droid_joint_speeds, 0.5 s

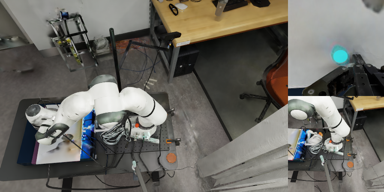R joints -140 25 -36 -119 26 148 -13, -631 -53 170, -18 -1 -98, 0 -100 2, 1. Camera -46 -470 1351, 3 49 -87, 100 -6 0

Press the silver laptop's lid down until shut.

[-0.04, 0.05, 0.05, 0.00, 0.05, 0.06, -0.02, 1.00]
